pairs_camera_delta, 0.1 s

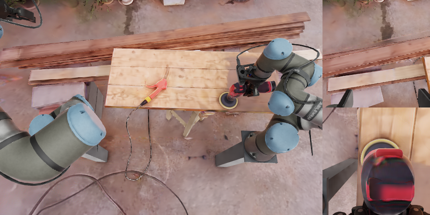R 403 -83 948, 0 37 93, -5 -93 37, 42. L -537 -342 769, 3 -14 99, 100 5 -2, 88. Camera 1714, 0 -36 -93

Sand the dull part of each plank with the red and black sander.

R: position x=+0 y=-1 z=-3 rotation rx=+0.1 ry=-0.1 rz=+0.0 grip=-40
